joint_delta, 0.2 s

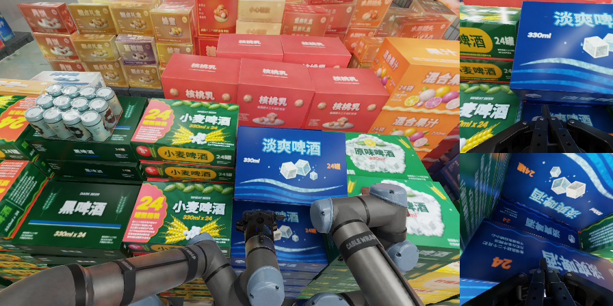R joints -83 -60 -132 -207 260 -17, 322 -297 1120, 73 27 -63, -42 90 -11, 0. L joints -145 -80 -144 -3 132 -39, 281 -67 1157, 85 -3 -53, -1 -100 5, 0. Camera -88 29 1857, 67 -1 -74, 1 -100 2

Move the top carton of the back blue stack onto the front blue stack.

R500500500500500500501 L487420499617529598500
